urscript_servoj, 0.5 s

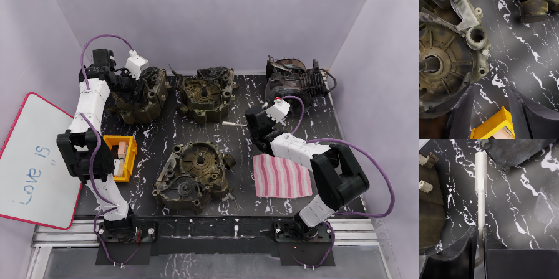R joints 30 91 49 4 40 52, 403 -172 112, 85 -25 -46, -44 -82 -37, 8. L joints 5 108 104 -54 28 37, 453 288 200, 52 -42 -74, -63 -77 0, 40. Camera -183 18 949, 51 0 -86, 0 -100 0
servoj([0.5323, 1.5908, 0.8598, 0.0662, 0.6899, 0.9051]) # right
rq_move(231) # right
servoj([0.0902, 1.8799, 1.8237, -0.9501, 0.4838, 0.6513]) # left
rq_move(136) # left

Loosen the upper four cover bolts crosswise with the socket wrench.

servoj([0.5241, 1.6162, 0.8590, 0.0728, 0.7056, 0.8994]) # right
rq_move(255) # right
rq_move(134) # left
